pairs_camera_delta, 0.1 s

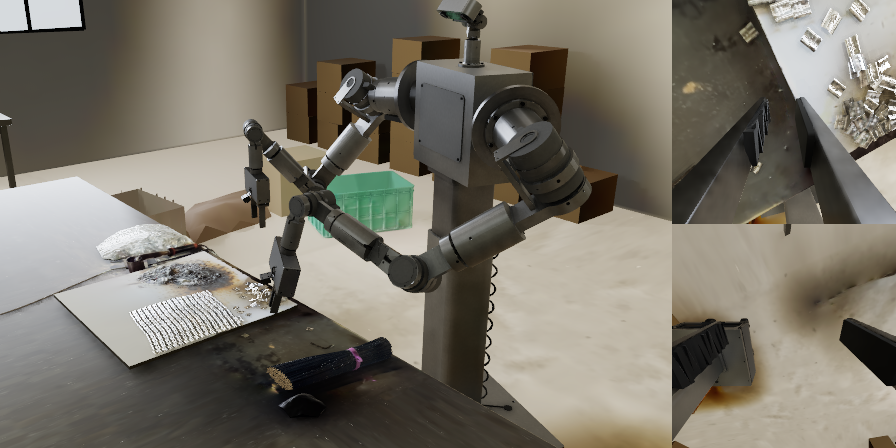R -267 -17 2401, 0 94 35, -36 -33 87, 96. L -165 217 1855, -25 88 41, -21 -47 86, 21. Camera 877, 0 -94 -34

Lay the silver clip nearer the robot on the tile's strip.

L: position x=+19 y=+1 z=-2 rotation rx=+2.3 ry=-12.1 rz=-9.1 grip=-1
